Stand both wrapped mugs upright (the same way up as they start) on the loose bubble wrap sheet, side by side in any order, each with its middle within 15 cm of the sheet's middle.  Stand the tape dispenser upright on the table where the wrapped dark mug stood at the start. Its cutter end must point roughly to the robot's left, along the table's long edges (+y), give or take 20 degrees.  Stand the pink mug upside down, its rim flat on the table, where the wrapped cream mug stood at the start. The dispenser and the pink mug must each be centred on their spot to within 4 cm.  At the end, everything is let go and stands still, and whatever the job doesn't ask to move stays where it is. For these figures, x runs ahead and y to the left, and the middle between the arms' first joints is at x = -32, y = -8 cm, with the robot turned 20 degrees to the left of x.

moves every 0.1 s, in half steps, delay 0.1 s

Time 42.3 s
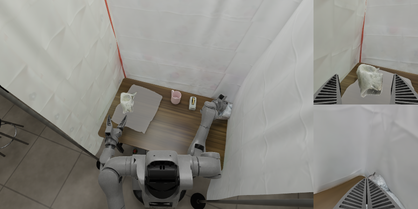C562 R641817420568558544565481426000e550782314 L429795387508519598599488494119e442761220

R495506497
R495506497
R497504497
R498504499
R498504499
hold
R499500498
R500498500
R500494500501498498500
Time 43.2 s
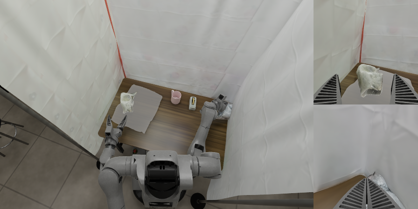C562 R641817420568558544565480426000e550782313 L429795387508519598599488494119e442761220

R500488500
R500486500501496498500
R501484502503496497500
R501484502
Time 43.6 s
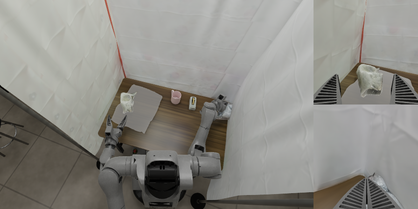C562 R641816419568557545566479428000e551782312 L429795387508519598599488494119e442761220

R501484504503496497500
R500486506
R500488500
R498488499504498499500
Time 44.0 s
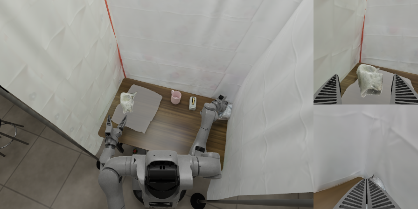C562 R641814419569556547566478428000e552783310 L429795387508519598599488494119e442761220

R498488499
R497492497
R497492497504498499500
R496496495
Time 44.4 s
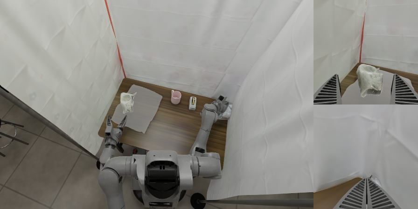C562 R641812417569555548567478429000e552784308 L429795387508519598599488494119e442761220

R498496499
R498494499504496499500
R497494497
R498494492
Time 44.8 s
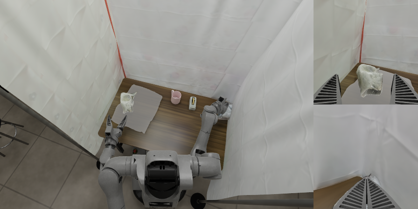C562 R641812416569554549567478429000e552785306 L429795387508519598599488494119e442761220

R498494499
R496496499
R496496495
R496496493502498499500
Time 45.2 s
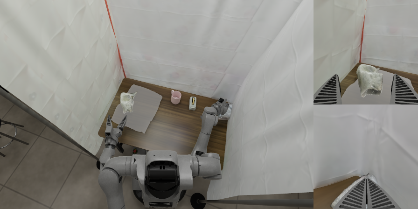C562 R641812414569553549567478429000e552786303 L429795387508519598599488494119e442761220

R497498497
R495498497
R497494497504498499500
R496494495
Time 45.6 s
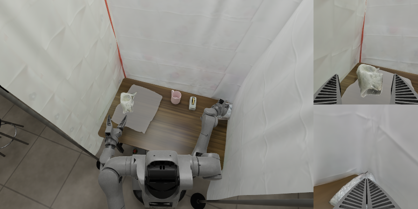C562 R641812412569553550568478430000e552786301 L429795387508519598599488494119e442761220

R497494497
R498494499504496501500
R495494497
R500494492
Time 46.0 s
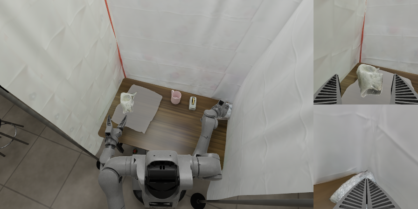C562 R640812410568552551569478431000e552787298 L429795387508519598599488494119e442761220

R501494496
R501498496
R500500494502498499500
R500498494
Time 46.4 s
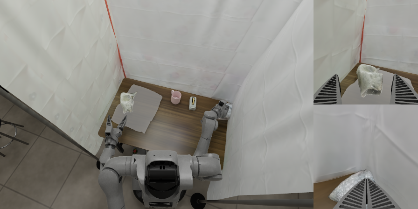C562 R640812409568552552569478431000e552788296 L429795387508519598599488494119e442761220

R501500498
R501504502
R499506504
R499508504
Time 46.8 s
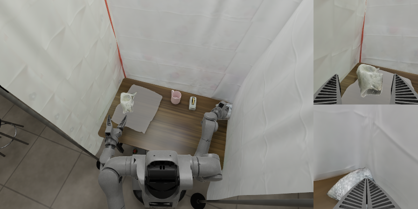C562 R640813407568552552569478431000e553788293 L429795387508519598599488494119e442761220

R500508506
R498508507
R498504507
R497504505
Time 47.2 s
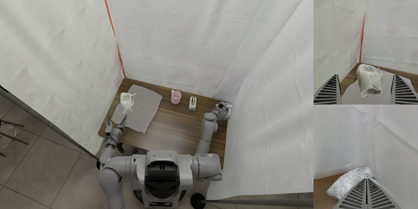C562 R640816407568552552569478431000e553788292 L429795387508519598599488494119e442761220

R499506504
R499508504
R500506506
R499506504
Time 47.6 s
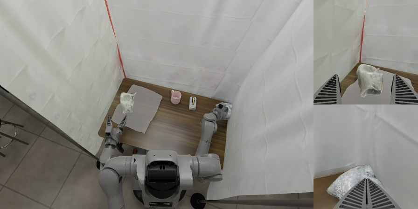C562 R640817407568552552569478431000e553788291 L429795387508519598599488494119e442761220

R497510505
R497512503
R497512503
R500500500500500500500
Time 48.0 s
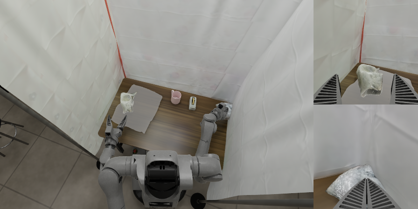C562 R641818408569550552569479431000e553788291 L429795387508519598599488494119e442761220

hold
R498500501
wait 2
R493500498
R488500495
R483502492500496500500
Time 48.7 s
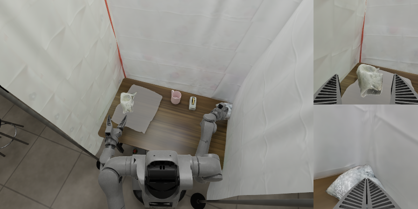C562 R640817408569550552569479431000e552788290 L429795387508519598599488494119e442761220

R483502490
R483502490
R481502493502496499500
R481502491
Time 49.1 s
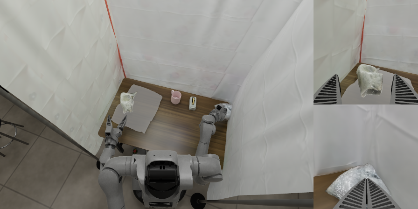C562 R637817406568550554570478432000e551789287 L429795387508519598599488494119e442761220

R481502491
R481500491500496500500
R481500491
R488502495
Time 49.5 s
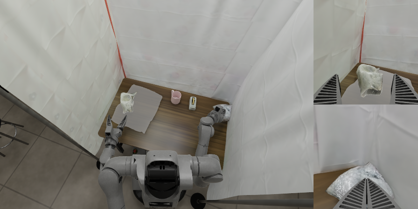C562 R634817404567549555571478433000e550789283 L429795387508519598599488494119e442761220

R489502497
R488502495
R486502496500498500500
R491500498
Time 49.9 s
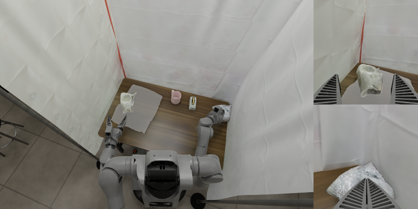C562 R632817403567550555571478434000e550789281 L429795387508519598599488494119e442761220

R491500496
R488502495501498502500
R491502496e506500486
R494502500
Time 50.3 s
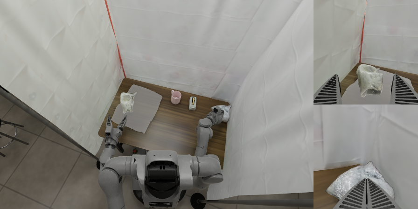C562 R630817402566550556572478434000e549789280 L429795387508519598599488494119e442761220

R496500501
R497500503
R495502504
R495502504
R497502503
R497502503
R497502503
R492502502500498500500
R485502500
R487502499
